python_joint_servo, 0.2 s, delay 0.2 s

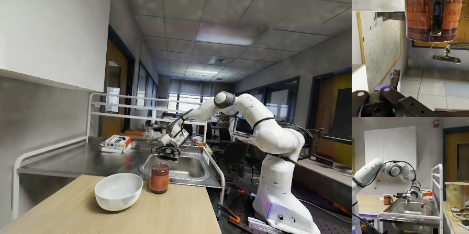R joints -30 48 24 -98 49 80 -142, 504 155 129, -42 91 1, -91 -42 0, 88. Camera 90 731 383, 54 -84 -5, -83 -54 9
arm.servo_j([-0.530, 0.839, 0.412, -1.716, 0.863, 1.393, -2.477])
arm.gripper.move(0.088)

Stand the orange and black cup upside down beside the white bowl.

arm.servo_j([-0.529, 0.834, 0.412, -1.719, 0.865, 1.394, -2.475])
